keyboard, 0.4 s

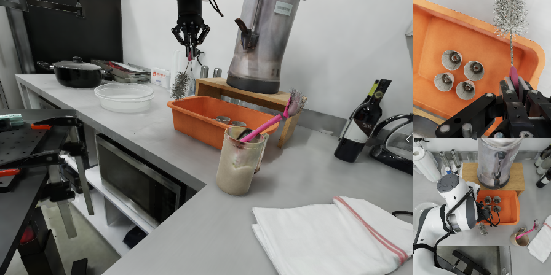R -49 18 669, 15 98 -11, -95 17 26, 9. Camera 299, 6 42 91, 99 -14 0

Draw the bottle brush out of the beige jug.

> a16 f16 s47 k7 q5 j6 x9
